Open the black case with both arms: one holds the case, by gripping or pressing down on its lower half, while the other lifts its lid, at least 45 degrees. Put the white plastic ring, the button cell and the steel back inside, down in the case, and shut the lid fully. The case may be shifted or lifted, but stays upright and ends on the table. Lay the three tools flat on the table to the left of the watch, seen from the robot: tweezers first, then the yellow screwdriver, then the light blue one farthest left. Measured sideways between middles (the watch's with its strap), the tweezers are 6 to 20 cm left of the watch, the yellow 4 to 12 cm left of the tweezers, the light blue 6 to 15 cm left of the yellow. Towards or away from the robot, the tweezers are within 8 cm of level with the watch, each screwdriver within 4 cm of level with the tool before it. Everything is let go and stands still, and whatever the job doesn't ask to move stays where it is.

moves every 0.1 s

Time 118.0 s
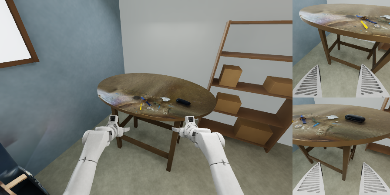C530 R566661409502562579600500498119e552604261 L453662411504563577600499496119e436604264 E500530

R499497497498496500500 L503497497498503501500 E498500
R497493494497493499500 L507494495497506501495
R496484490494486497493 L514484491494512502482
R493478486491480497493 L519479487491517504484
R500473485491478496492 L519474486491518505481
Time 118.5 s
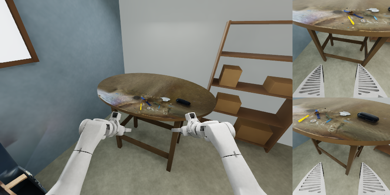C530 R561655403485570570598499521110e565603265 L461657405516572568597501477096e428600270 E500530

R501473484491478495495 L518473486491518505487
R501474484491479494491 L521474486490517505479
R500474485492479494494 L522474487491516505486
R499475484493481494491 L521475486490513508477e447421556
R499478484493482494494 L528475481488513509485e462413563
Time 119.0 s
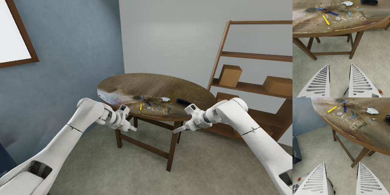C530 R556645392467581548582499557094e591592277 L478649397529580552588499452058e412583287 E500530

R494479483494483494490 L536473476487512510477e480414567
R494479485495484494494 L540470475487511510485e499418567
R488480483495484495490 L548469475487508510476e519429565
R487480484496485495493 L555468478489505510484e538442560
R490483490498490496494 L564470480491503509479e553453554
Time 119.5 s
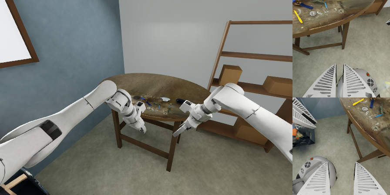C530 R549639382464589529563500578077e603579286 L499643385526590534581498441016e415561308 E500530

R493487496499493497500 L571472482492502508487e558443551
R497494498499497498500 L557477491496500506487e546447537
R501495502 L532475509501498503495
R502498502e504495500 L514487507
Re504496500 L505494505
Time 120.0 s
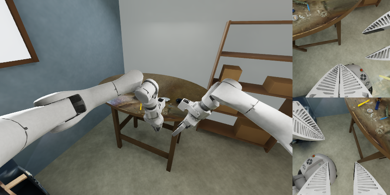C530 R547637380464590526559500581075e604575289 L518637380520594527580500440000e432544321 E500530

R502499502 L500499502
hold
hold
B505498500
B509496500
B514494499
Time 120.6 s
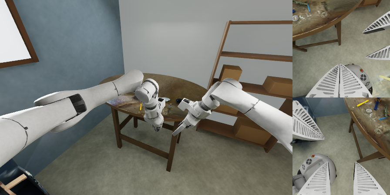C530 R547636381465590526559500580075e604575289 L518636380520594527580500440000e433544322 E500530

B518492499
B520492499
B520491498
B521491498
B520491498
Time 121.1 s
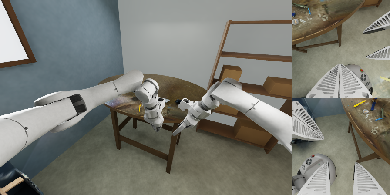C530 R548631383465590526559500581075e606570291 L519632382520594527581500441000e433539323 E500530

B521491498
B521491498
B521491498
B521491498
B521491498
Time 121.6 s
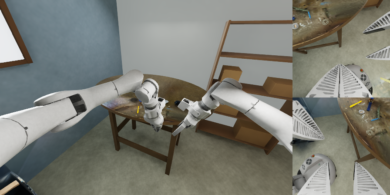C530 R549634382465590526560500580075e606572289 L520634381520594527580500440000e434541323 E500530

B520491498
B520491498
B520491498
B521491498
B521491498
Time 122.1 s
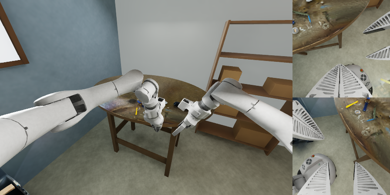C530 R546635384465590526559500581075e604573292 L517635383520594527581500441000e432542323 E500530

B521491498
B521491498
B521491499
B520491499
B520491498
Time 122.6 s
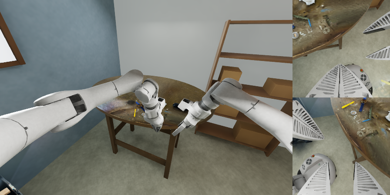C530 R551638383465590526559500581075e609576291 L522638382520594527581500441000e437545323 E500530

B520491498
B521492498
B521492498
B521491498
B521491498
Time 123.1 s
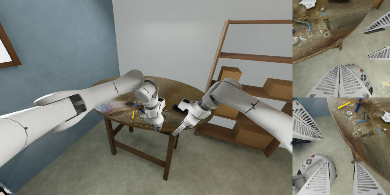C530 R545633380465590526559500581075e602572288 L516634379520594527580500441000e430541320 E500530

B521491498
B521491498
B521491498
B520491498
B520491498
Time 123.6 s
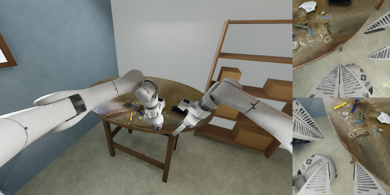C530 R548635384465590526560500580075e604573292 L518635383520594527580500440000e433542325 E500530

B520491498
B520491498
B521491498
B521491498
B521491498
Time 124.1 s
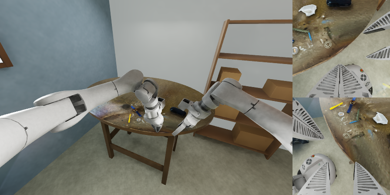C530 R552638386465590526559500581075e609576294 L522638385520594527581500441000e437545326 E500530

B521491498
B521491498
B521491498
B521491498
B520492498
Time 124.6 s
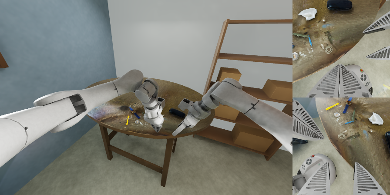C530 R549635385465590526559500580075e606574292 L520635384520594527580500440000e434543325 E500530

B520492498
B520492498
B521491498
B521491498
B521491498
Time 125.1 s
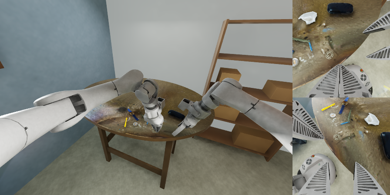C530 R547636381465590526559500581075e605574289 L518636380520594527581500441000e433544321 E500530

B521491498
B521491498
B521491498
B521491499
B521491498
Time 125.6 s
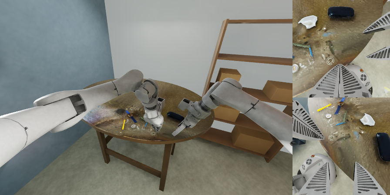C530 R548634381464590526559500581075e606573289 L519635380520594528581500441000e434542320 E500530

B520491498
B520491498
B520491498
B520491498
B521491498
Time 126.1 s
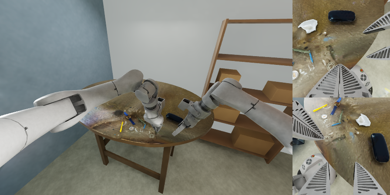C531 R549635384465590526559500581075e607574292 L520635383520594527581500441000e435543324 E500530

B521491498
B521491498
B521491498
B521491498
B521491498
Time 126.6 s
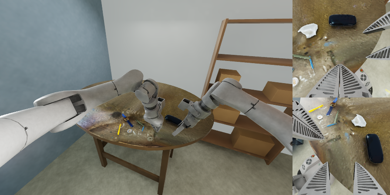C530 R546635382465590526559500581075e604574291 L517635381520594527581500441000e432543322 E500530

B521491498
B521492498
B520492498
B520492498
B520491498
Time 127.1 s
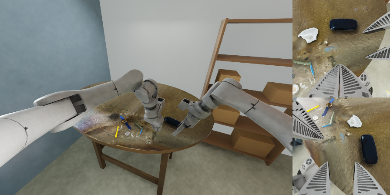C530 R548633390464590525558500582075e606571299 L519633389519594528581500442000e434540329 E500530

B520491498
B521491498
B521491498
B521491498
B521491498
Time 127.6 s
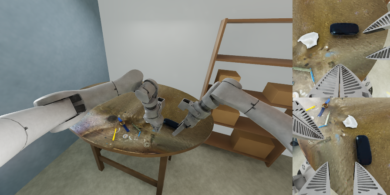C530 R548636384465590526559500581075e606574292 L519636383520594527581500441000e434543324 E500530

B521491498
B521491498
B521491498
B521491498
B521491498
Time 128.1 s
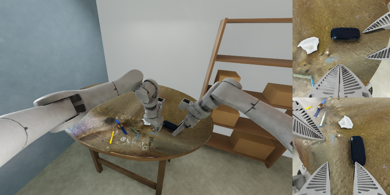C530 R551636383464590526558500581075e609574291 L521636382519594528581500441000e436544322 E500530

B520491498
B520491498
B520492498
B521492498
B516493499
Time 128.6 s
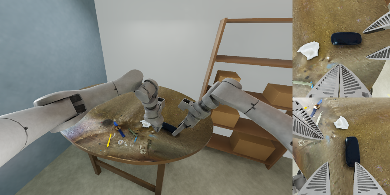C530 R546633382465590526559500581075e603571290 L517633381520594527581500441000e431541322 E500530

B512495499
B507497500
hold
hold
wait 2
R503502503502500502500 L506501501500500497500
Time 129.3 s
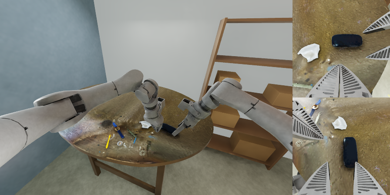C530 R548638385464589527559500581075e605577292 L519638384520594527581500441000e433546325 E500530

R505504506503500504500 L512502501500500495500
R510512509505500508500 L524507501500500492500
R514516513507501511500 L534509501500500489500e500500500
R513519507505501509500 L539510499499500487500e501500500
R508518501503500506500 L537503508500500487500
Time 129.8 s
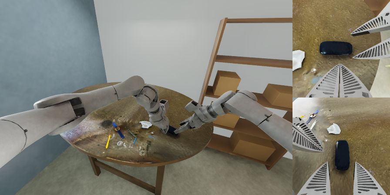C530 R552641392453580536559499580075e608582283 L533641385536589527579486441000e433548324 E500530

R504510500501500503500 L528505504500500490500
R502505498 L519506500500500493500
R500501498 L510503499500500497500
L504501499
hold
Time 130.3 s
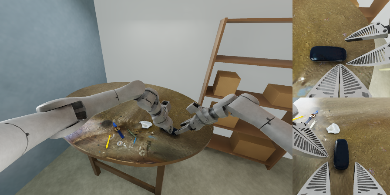C530 R553643392451579537560499580075e608583281 L540643385543586527578480441000e434550324 E500530

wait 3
R500503500 L500502500
R500505500 L500504500
R499506500 L500505500
R499506500 L501505499
R499507500 L501506499
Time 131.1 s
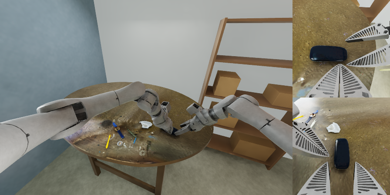C530 R553644392451579536560500580075e608583281 L540644386543586527578480441000e434551324 E500530

R500507500 L501506499
R500507500 L501506499
R501507501 L501505499
R500508501500499500495 L501506499
R500508501501499500495 L501506499499499500500
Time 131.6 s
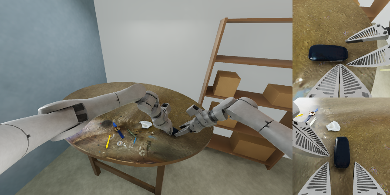C530 R553647392450579536559500581071e607584280 L540647386543586527578480441000e434552324 E500530

R500506500 L501506498
R501506501 L501505498
R501505502 L500506498
R501506502 L500506499
R500507501 L500506499
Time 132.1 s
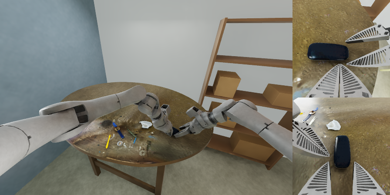C530 R553649392450579536559500581070e607585279 L540649386543586527579479442000e435553323 E500530

R500507501 L501505499
R500505500 L501506499
R501503500 L501506499
R500502501 L501506499
R500501502 L501504499
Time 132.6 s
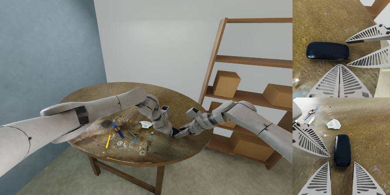C530 R553650391450579536559500581070e607585279 L540651386542586527579479442000e436554323 E500530

R501501502 L500503499
R501501501 L500503499
R500501501 L500504499
L500504499
L501503499
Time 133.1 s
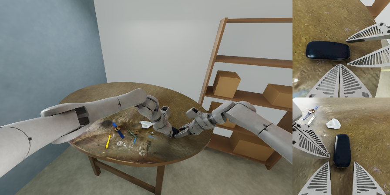C530 R553651391450579536559500581070e607585279 L540653386542586527579479442000e436554323 E500530

L501503499
L500503499
L500503499
L500503499
L500504499
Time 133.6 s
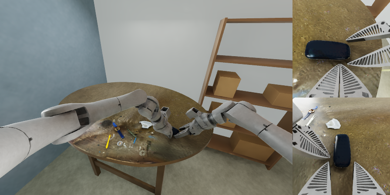C530 R553651392451579536559500581070e607585279 L540653386543586527579479442000e436554323 E500530

L500504499
L500503499
L501503499
L501503499
L500500500
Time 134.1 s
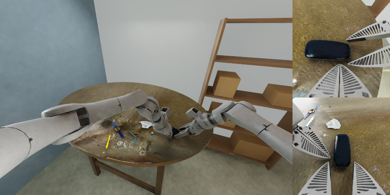C530 R553651392451579537559499581070e606585279 L540654386543586527579479442000e436554323 E500530

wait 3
R500502500 L500499499500500500504
R501504500 L500498499
R501505500499500500494 L501498500
R501506500499500499494 L502498500
R500504501500500500494 L502498500
R500503501 L502499501
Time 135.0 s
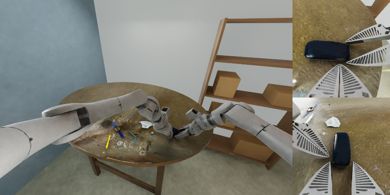C530 R553653392451579536559499581061e606586279 L540654386543586527579479442000e436554323 E500530

R500502501500500500487
R500501500499500500487
R500500500499500500487
R500500499500500500487
R500500499500500500494
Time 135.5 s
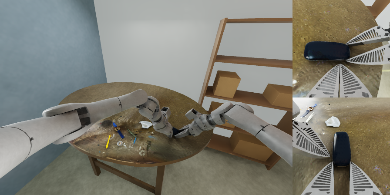C530 R553653392451579536559499581047e606586280 L541653386542586527579479442000e437554323 E500530

R500500499500500500494
R501500500500500500494
R501500500500500500504
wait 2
L501501501
L502501502
L501501503
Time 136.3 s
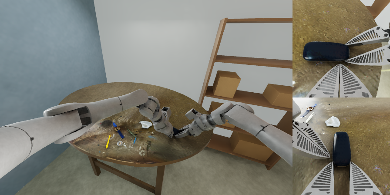C530 R553653392451579536559499581047e606586280 L541653386543586527579479442000e438554323 E500530

L500501503
L500501503
L500501503
L500501503
L500501503
